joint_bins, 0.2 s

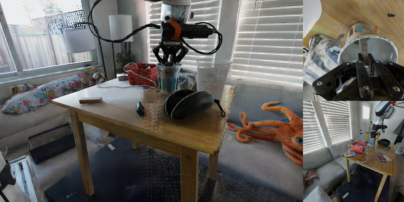R joints -11 1 3 -118 17 122 -73, 572 -29 101, 10 23 -97, -85 53 3, 15. Camera 105 -446 230, 62 68 -38, 73 -68 -2

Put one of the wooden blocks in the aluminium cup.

128 128 128 128 128 129 128 1
